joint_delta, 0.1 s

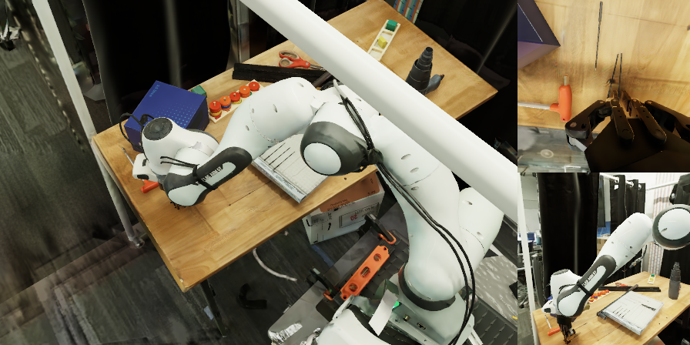R joints 8 45 17 -96 -17 138 -56, 619 273 14, 0 0 -100, -100 1 0, 8. Camera -41 552 1234, 40 -36 -84, -67 -74 -1

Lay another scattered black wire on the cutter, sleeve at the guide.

R500500500500500500500492
